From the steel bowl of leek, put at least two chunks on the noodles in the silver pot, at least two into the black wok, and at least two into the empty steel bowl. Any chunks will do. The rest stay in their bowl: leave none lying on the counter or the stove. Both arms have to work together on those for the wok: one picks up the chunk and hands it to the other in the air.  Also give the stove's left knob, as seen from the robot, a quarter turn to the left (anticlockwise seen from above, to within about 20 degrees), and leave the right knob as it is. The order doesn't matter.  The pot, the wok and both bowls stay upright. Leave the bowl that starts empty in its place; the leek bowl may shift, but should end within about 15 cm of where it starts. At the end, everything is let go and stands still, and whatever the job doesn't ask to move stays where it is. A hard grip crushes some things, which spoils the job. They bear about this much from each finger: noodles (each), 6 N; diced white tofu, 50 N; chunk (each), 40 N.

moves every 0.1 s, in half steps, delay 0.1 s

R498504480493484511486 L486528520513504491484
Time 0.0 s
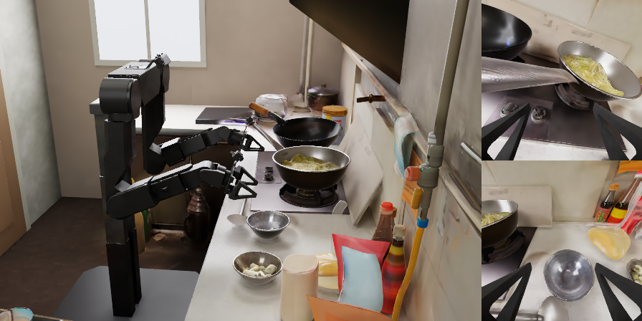C520 R512669638593535497497501400096e396680628 L523669747594534490499474403096e404683763

R496508462486468522485 L472556539526508481484
R500500422474466523484 L454600561535508490486
R504502415474466525494 L452612567538508494500
R502510423475462529489 L468590565534512497494
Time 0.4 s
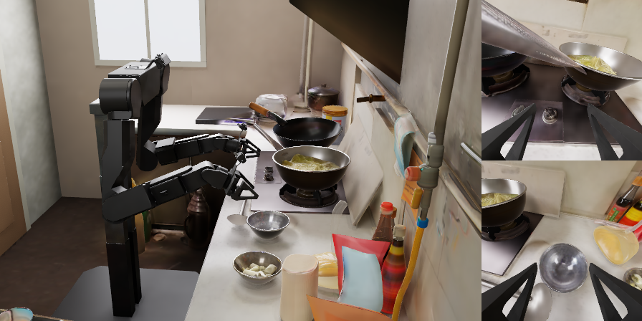C520 R511670630586549514521491403077e398673612 L518680754597523490491494401078e397681773

R500512420473460531493 L478582564529516505500
R501512413473460531489 L497560567524522516500
R502516419475458533493 L508548563521526524500
R500522424475458535488 L527526564517528530494
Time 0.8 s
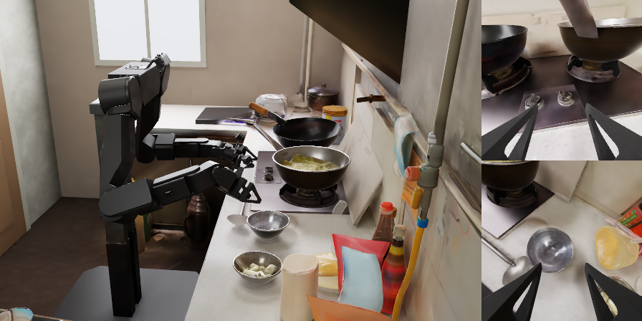C520 R510671616563571530558483420061e407654587 L515695765589538475470507405074e399673792

R500522420475460535493 L542512558512528537494
R500520420475462535489 L554494555513528533495
R500520420475462535493 L550500553511528533500
R498520420477464534488 L536512541509524529500
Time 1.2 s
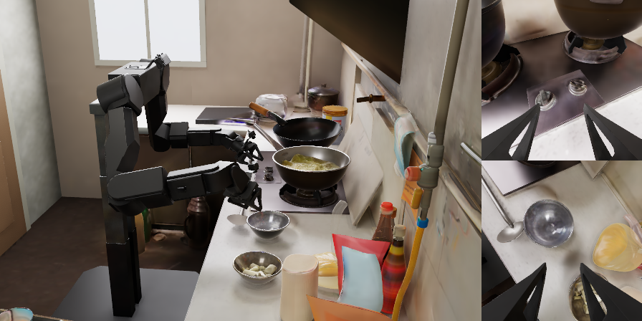C520 R509673603535588532584486447046e420637577 L522695774570560462449504414068e412665808

R498522416477466532492 L530514539509520525500
R495528406475474527487 L519512524504514520500
R494534402474482519492e546458499 L518508522505506512500
R490546404475490511494e523490506 L509504507501504506500
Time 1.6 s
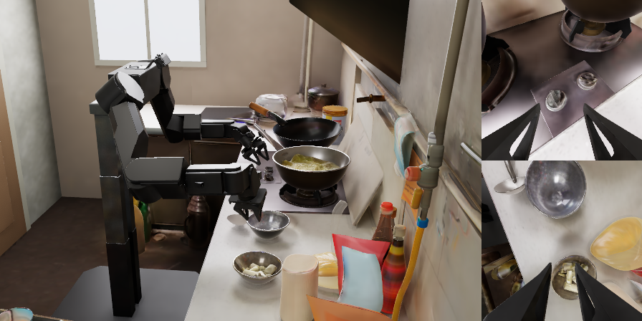C520 R508679584516597517594490468031e430628574 L526697778559569458442500419068e422659814

R491548412476494504500 L504502502
R502546440487500493500
R506548461489498489500 L502498502
R504546478489496493500e495476488 L502498502
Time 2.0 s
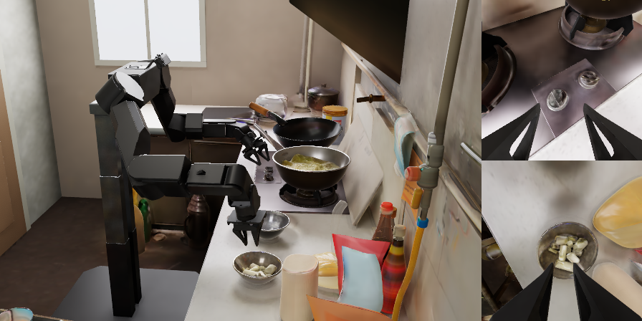C520 R510686571521597507593482468031e431626574 L526697778558569458441500419068e423659814

R484554482490496503500e499476490 L502498502
R484536485496500504500 L504498502
R493520489 L502498500
R497510492
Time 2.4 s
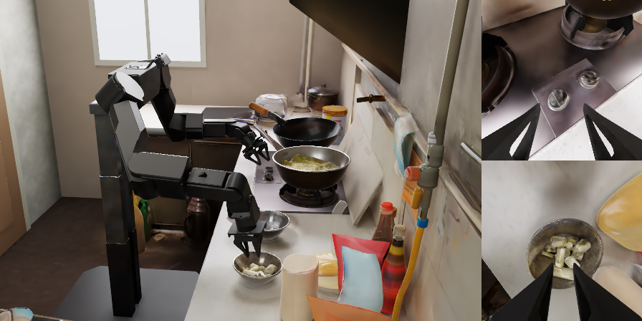C520 R508694570521598504594481470031e431624573 L526697778558569458441500419068e423659814

R495506494
hold
hold
L508508497504512504500
L518518494509524509500
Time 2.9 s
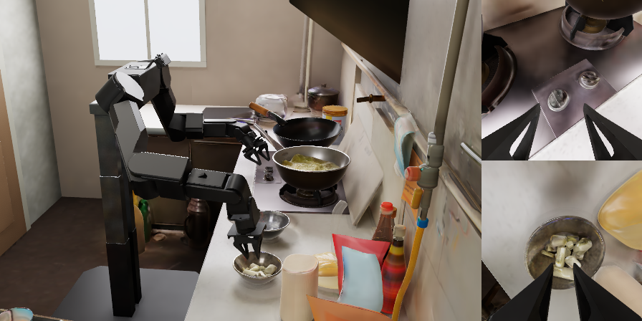C520 R508694570520598504594482470031e431624573 L526698776553571455435500424068e428657815

L530524501511524511500
L531526505509522509500
L517540504507514509500
L511544507505506508500
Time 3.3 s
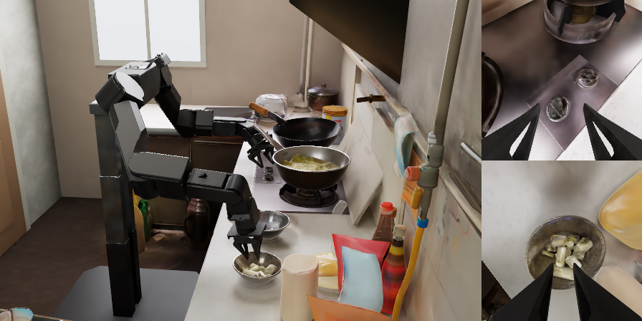C520 R508695569520598504594482470031e431624573 L531703776543576452425501434068e436653815

L504534502
L504524496
L503512494
L501506490
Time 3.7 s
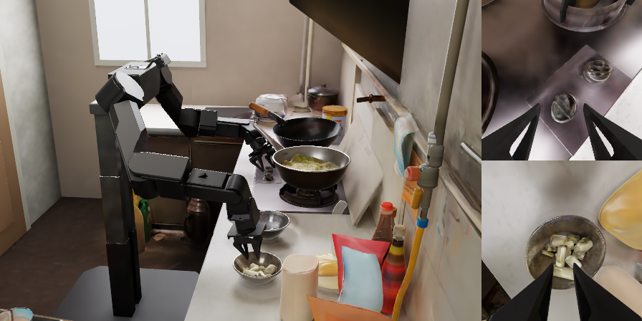C520 R508695569520598504594482470031e431624573 L531706778542577453425500434068e439653815

L501504488498500500492
L501504488498500498492
L501504488498502498485
L499506488500502500485
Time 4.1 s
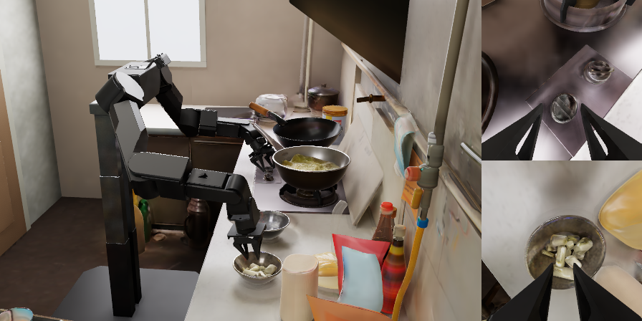C520 R508695569520598504594482470031e431624573 L531706778542577452425501434055e439653815

L501504490498500500485
L501502494500500500485
L502502498500500500485
L502500496500500500492
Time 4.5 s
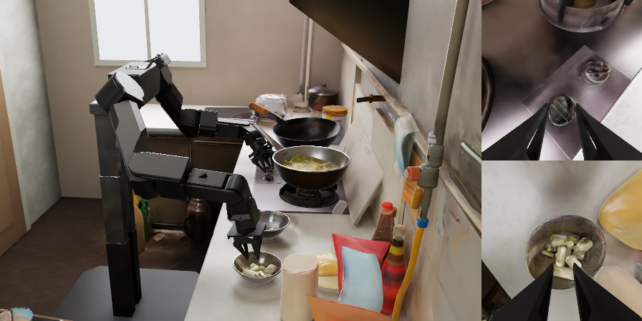C520 R508695569520598504594482470031e431624573 L531706777542577452424500435044e439653814

L502502498500500500492
L497500494500488500492
L491498491500476500490
L493494491498468498490
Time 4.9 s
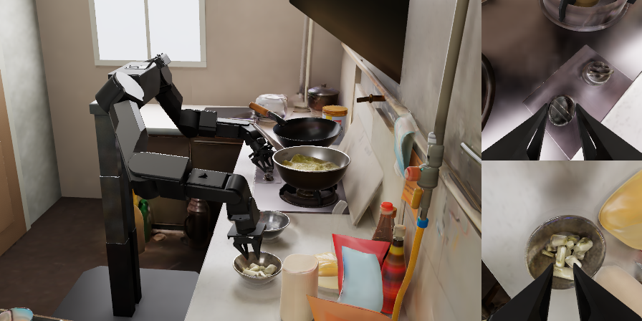C520 R508695569520598504594482470031e431624573 L531706777545578457430501428044e437655813

L493492491498472498490
L493492491498470496490
L493492491498468496490
L493492489498470496490
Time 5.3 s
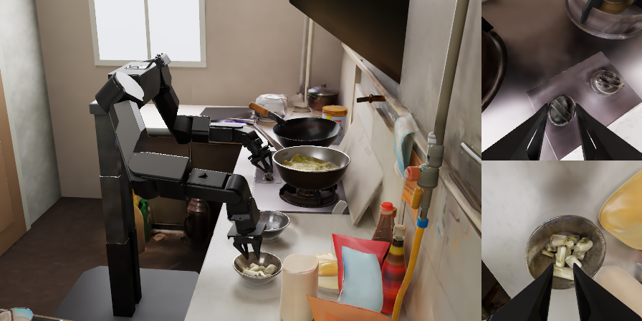C520 R508695569520598504594482470031e431624573 L531706777556578471453501412044e429663807

L495492488498470498490
L495492488498470498490
L497492486498470496490
L499492486498470496490
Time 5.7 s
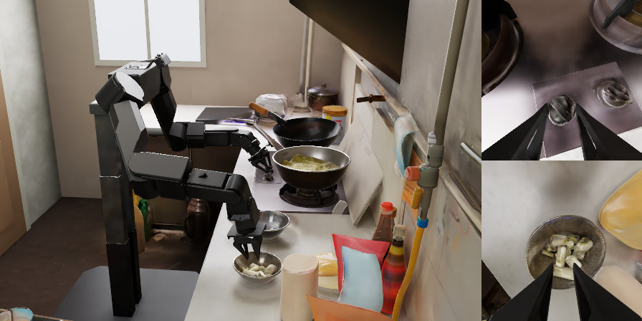C520 R508695569520598504594482470031e431624573 L531706777561578486476501403044e425669799

L499494486498470496490
L501494488498468496490
L501494490498468496490
L503496488498470498490
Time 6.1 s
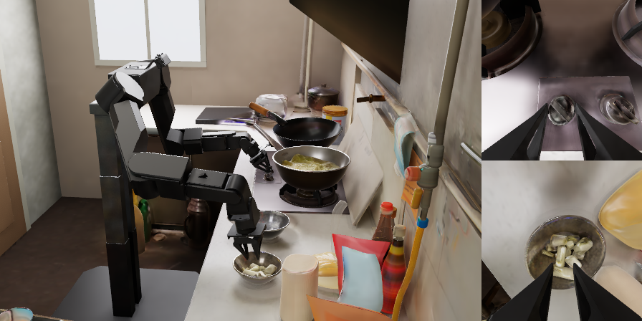C520 R508695569520598504594482470031e431624573 L531706778564577502501501400044e424675790

L503498490498470498490
L503500490498468498490
L505500489498468498490
L505500489496468500490
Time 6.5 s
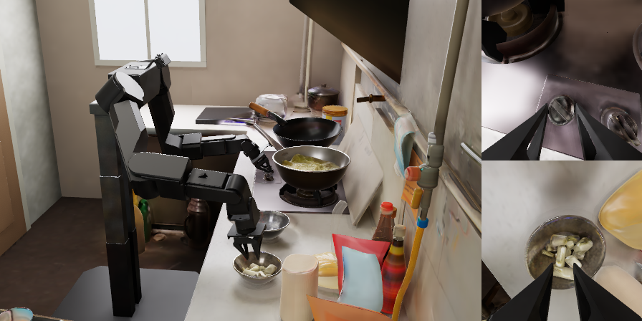C520 R508695569520598504594482470031e431624573 L531706778563576516523502403044e425678780

L507502491496468500490
L507502491496468500490
L507502493496468500490
L507504493496472500490
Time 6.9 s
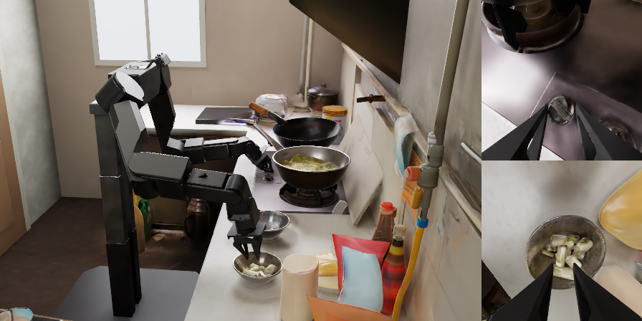C520 R508695569520598504594482470031e431624573 L531706778557576531546502411044e429680770

L506504495496474500490
L506504497498480500490
L504504498498482500490
L502504500498488500490
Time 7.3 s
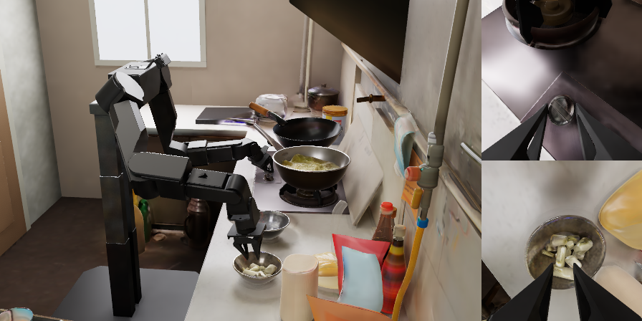C520 R508695569520598504594482470031e431624573 L531706778551576541561502421044e432681763

L500504502496492500490
hold
hold
L502502500498498500519
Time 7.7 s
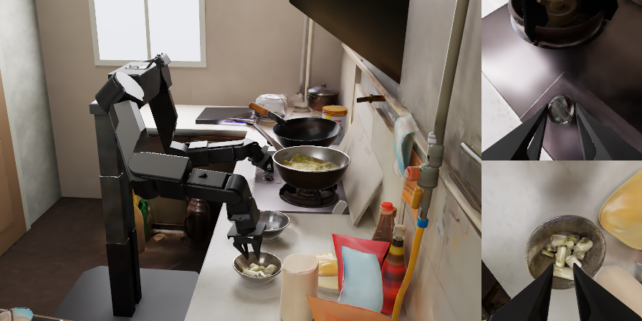C520 R508695569520598504594482470031e431624573 L531706778550576541562501422045e433681761

L502504500498498500519
L502502502500500500515
L501498506
L501498508
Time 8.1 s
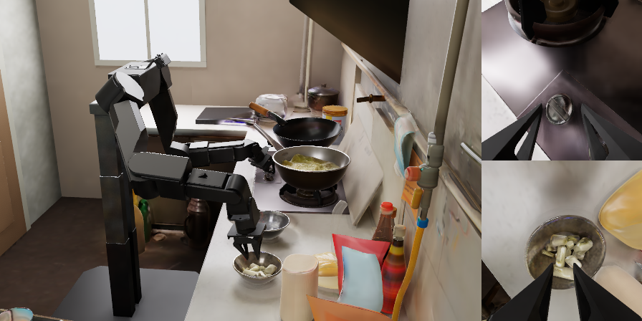C520 R508695569520598504594482470031e431624573 L531707777550577540563501422061e433681761

L501498508
L501498506
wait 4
R498506498500506500500
R493508495498512500500
R494512499502516500500
R488518501504512502500
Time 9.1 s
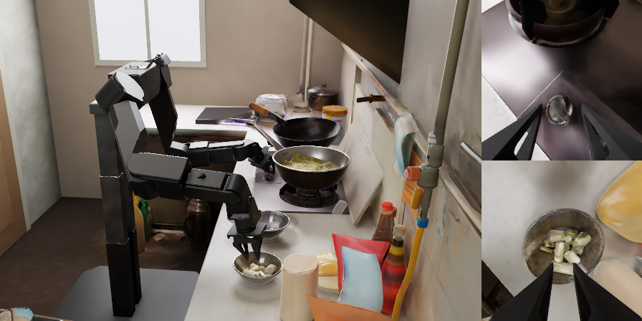C520 R507694566519598499591481464031e430625573 L531707778550577541563500422061e433681761

R497522510506506499500e500500500
R506522516e508496501
R494526505
R502516500
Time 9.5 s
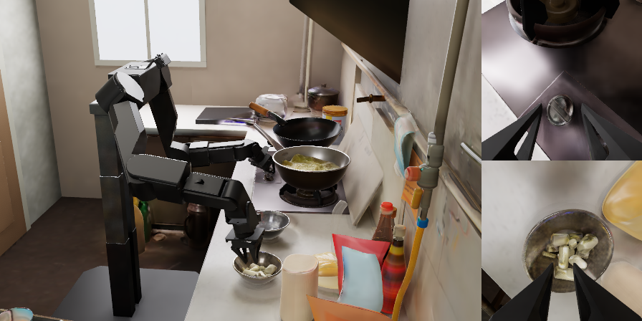C520 R507698568520598501591482462031e430625573 L531707778550577541563500422061e433681761

R504514502
R503518506
R505520510
R507522513
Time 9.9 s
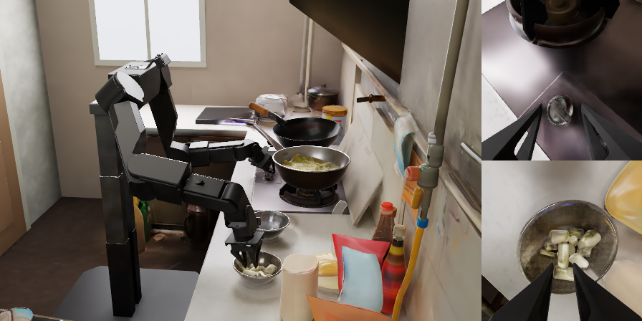C520 R507701566520598500590482461031e431626574 L531707778550577541563501422061e433681761

R508522515
R510520515
R507520513
R509522513
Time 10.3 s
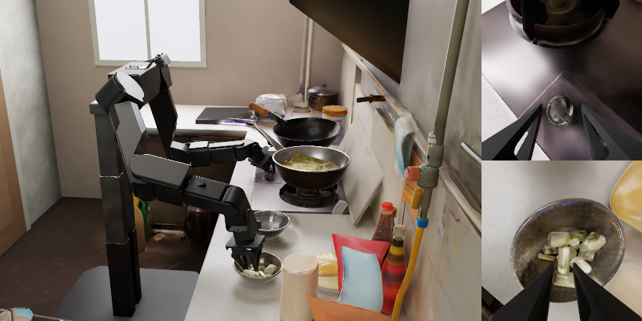C520 R507703566520598500590481461031e432626575 L531707778550577541563501422061e433681761

R507522513e517500508
R505520514
R503512514502498502495
R505506512502498502495
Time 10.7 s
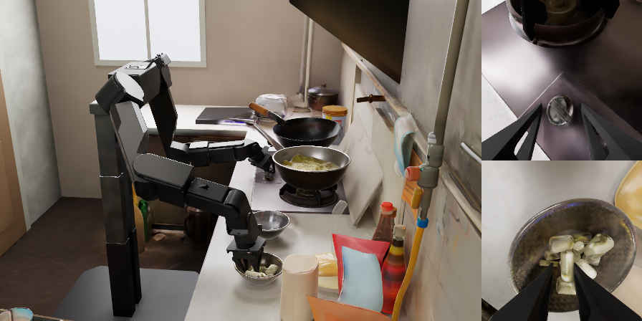C520 R508705566520598500590482461028e434626575 L531707778550577541563501422061e433681761

R506506516502498500492
R506506516502498500492
R504508518502498500492
R506506516502498500492
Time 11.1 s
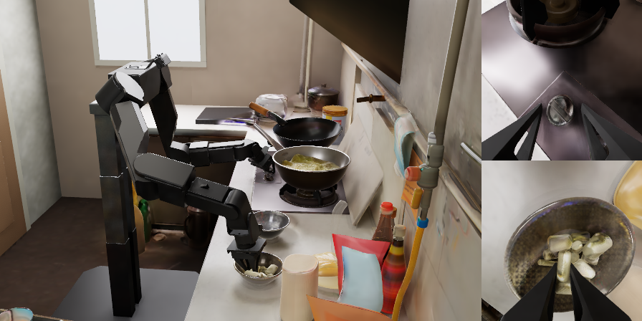C520 R508705566520598500590482461017e434625575 L531707778550577541563501422061e433681761

R503504512502498500493
R503502508502500500493
R503502506500500500495
R502502504500500500506
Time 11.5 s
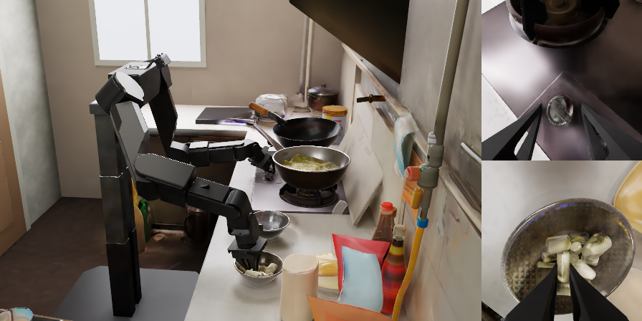C520 R508706567520598500591482462016e435626575 L531707778550577541563501422061e433681761

R500502504
hold
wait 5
R500486500 L487484493500504498500
R500470500 L477466488502506496500
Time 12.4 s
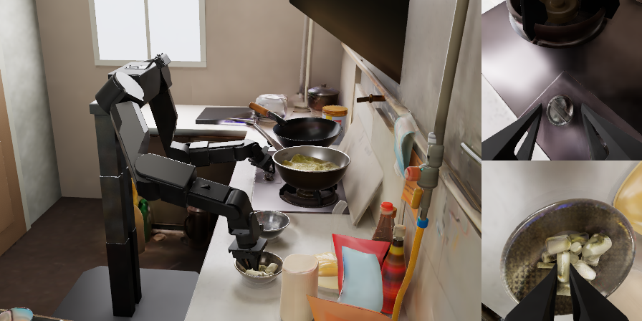C520 R508706567519598500591483461016e435626576 L532706778550577540562500422061e431681762

R504446498 L456456482505516487500
R507426489 L433468475508524483500
R507408493502504498500 L404482467510534477500
R508394497504510500500 L393482460511542473500
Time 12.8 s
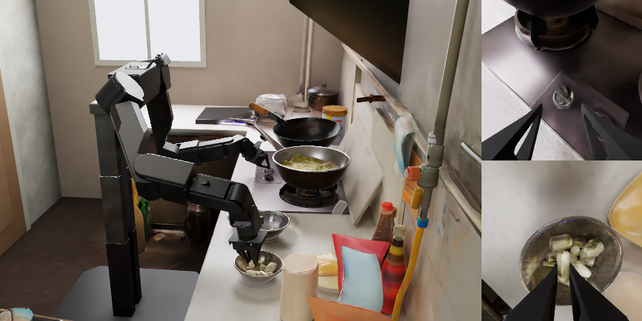C520 R507698572515599504592488462016e434625575 L522699774565568534550496413061e417682766

R516390520512514503500 L393476455513546471500
R516396543519518508500e513462491 L404468445511550471500
R517414569526524517500e527440489 L430452429509552473500
R502434578523524530500 L448442421506554475500
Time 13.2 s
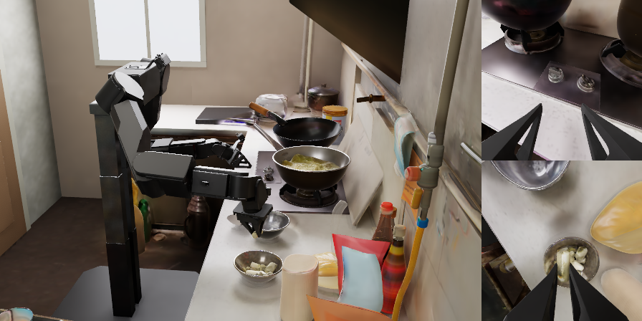C520 R512677590507597524584507447016e436621575 L504692762587548509512496401061e392678778

R492440581523524532500 L478426404502556476500e483470572
R496436599529524529500 L494416400502558478500
R503432608531524527500e518458498 L505410391500560480500
R506430616535522525500e520460500 L511406394502558478500
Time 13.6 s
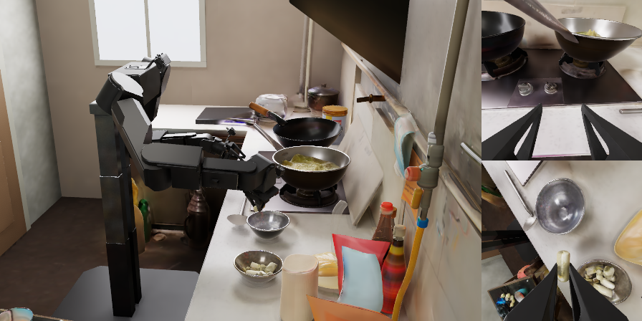C520 R513666613493587549565541437016e441616575 L503678743589536473472498404061e394674791

R503428614531522525500 L521396391499558474500
R502434616535524527500 L517402392500558476500
R503434630537520524500 L516408396500558480500
R507432634537520524500e525492514 L516410398500558480500
